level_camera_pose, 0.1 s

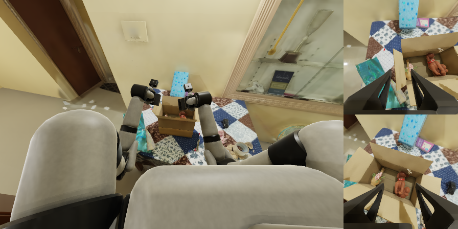R 89 444 522, -15 70 70, 98 0 21, 75. L -105 438 552, 17 73 67, 96 2 -27, 45. Base. Camera 746, 0 72 70, 100 0 0
R522611380485570570598500521075 L474609388517573567596502473045 B500500500

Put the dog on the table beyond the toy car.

L474609388517572567596502473046 B508494504
